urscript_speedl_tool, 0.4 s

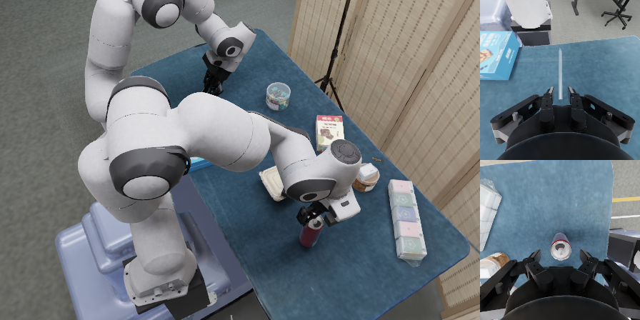R 227 964 465, -1 100 0, -91 0 -42, 85. L -141 1083 1081, -53 82 -22, -38 1 93, 30. Camera 1141, 0 82 57, 100 0 0

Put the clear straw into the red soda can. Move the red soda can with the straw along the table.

speedl(in_tool([-0.005, 0.003, 0.053, 0.00, 0.00, 0.00]), a=5) # right
rq_move(0) # right
speedl(in_tool([-0.020, -0.004, 0.054, 0.00, 0.00, 0.00]), a=5) # left
rq_move(162) # left
